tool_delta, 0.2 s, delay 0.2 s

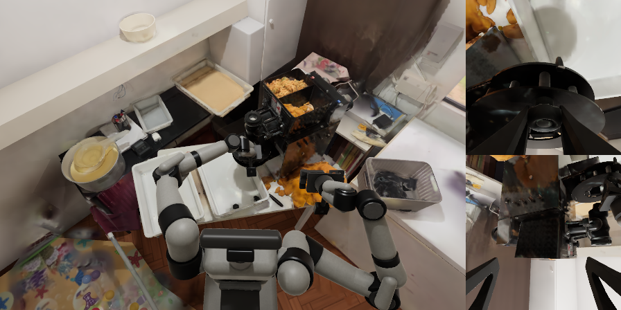R 270 763 417, 5 63 77, -100 2 5, 89. L 59 1019 642, 5 96 28, -100 6 -3, 30. Camera 1324, -2 84 54, 100 2 0

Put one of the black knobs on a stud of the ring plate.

L501500501511498535493
